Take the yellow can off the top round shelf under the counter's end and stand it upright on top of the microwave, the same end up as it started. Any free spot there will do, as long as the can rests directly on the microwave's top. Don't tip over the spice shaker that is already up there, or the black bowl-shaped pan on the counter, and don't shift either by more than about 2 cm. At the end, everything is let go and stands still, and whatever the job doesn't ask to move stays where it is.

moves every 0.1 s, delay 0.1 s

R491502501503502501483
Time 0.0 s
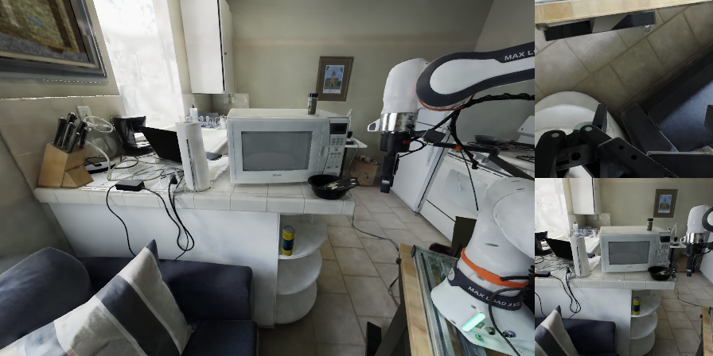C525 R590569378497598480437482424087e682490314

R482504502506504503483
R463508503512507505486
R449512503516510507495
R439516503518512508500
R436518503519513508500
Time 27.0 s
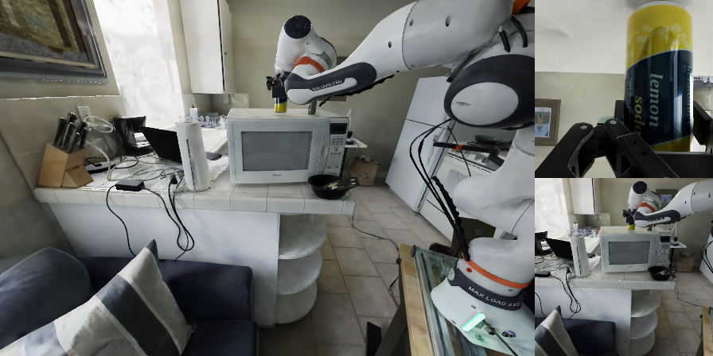C525 R515501482495543590400501494058e597491338

R501515498
R501515498
R502515498
R500500500500500500490
hold
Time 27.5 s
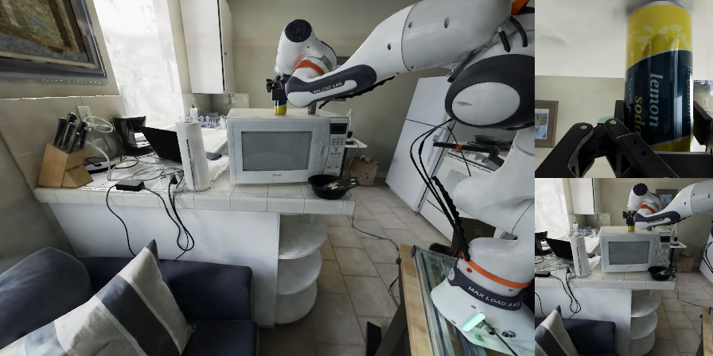C525 R515503482494544590400501493058e597491337

hold
hold
R500500500500500500529
R500501500500500500529
R500501500500500500529
R501503500500500500522
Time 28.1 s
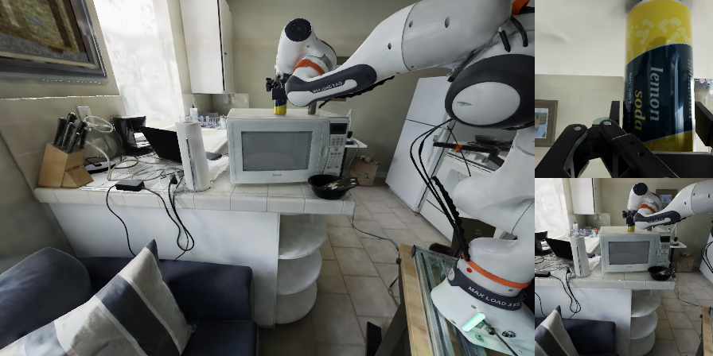C525 R514501482494543590400500493073e597491337

R502506501499501499513
R502507500
R501507500
R501506500
R501505500
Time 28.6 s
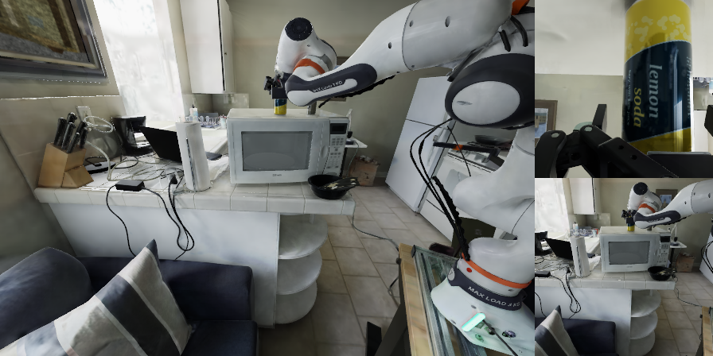C525 R514502482494543590400500493087e597491338

R502504500
R502502499
hold
hold
R501497492
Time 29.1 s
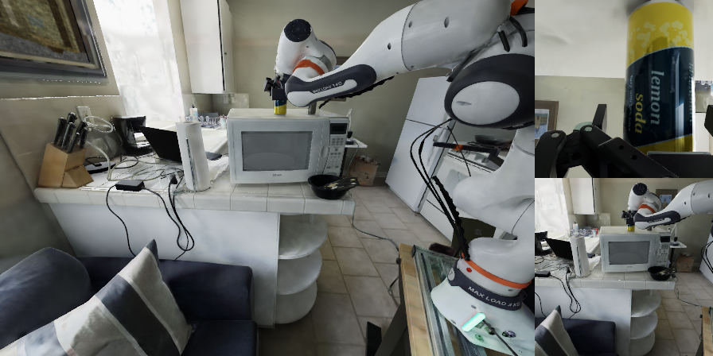C525 R515503482495544590400501494087e597490337

R501493485
R502486470
R503480458
R504479452
R505481452
R506487463
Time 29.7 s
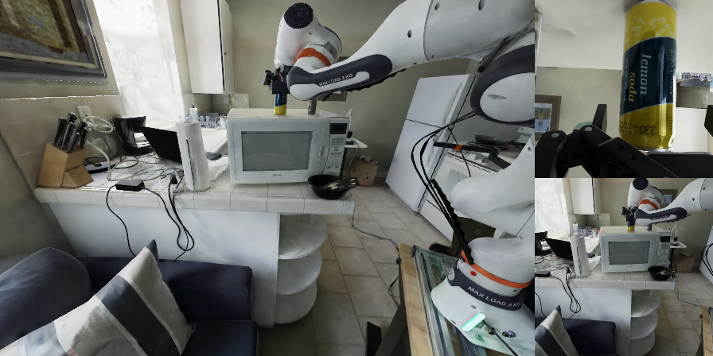C525 R515494467496543590400502494087e601488330

R506493474
R506498487
R505501495
R504502499
R503501499
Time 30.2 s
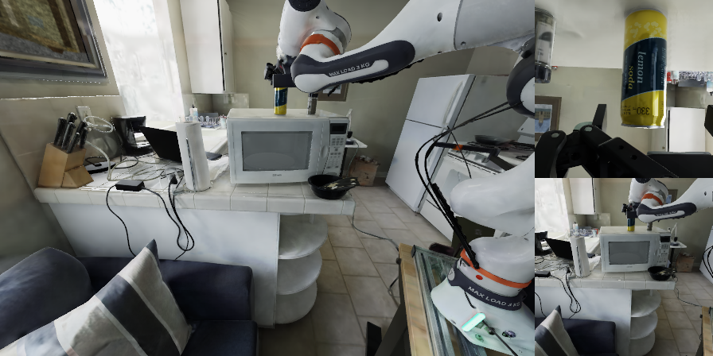C525 R516493463495544590400502494087e605487326

R502500499
R502500498
R501500498
hold
hold
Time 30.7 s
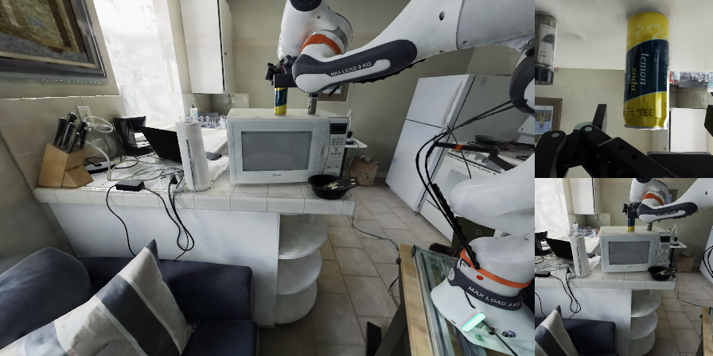C525 R516493462495544590400501494087e606486326

hold
hold
hold
hold
hold
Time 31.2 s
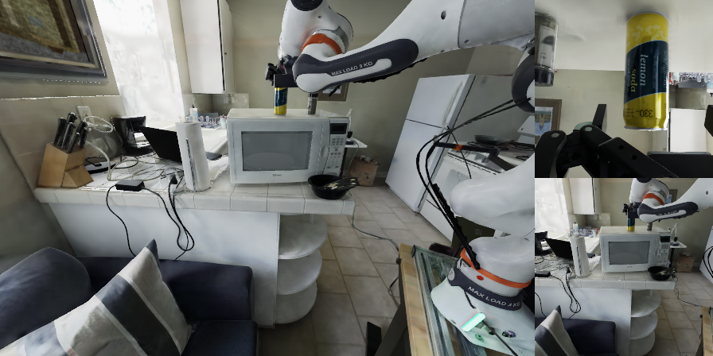C525 R516493462495544590400501494087e606486326

hold
hold
hold
hold
hold
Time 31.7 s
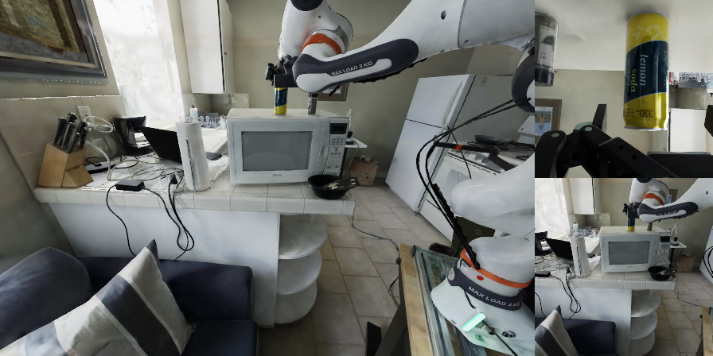C525 R516493462495544590400501494087e606486326

hold
hold
hold
hold
hold
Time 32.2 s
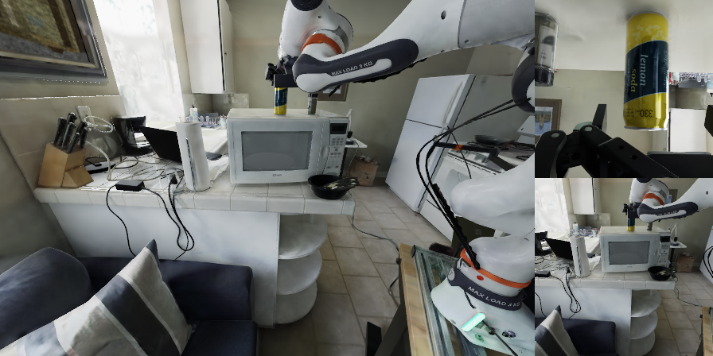C525 R516493462495544590400501494087e606486326

done
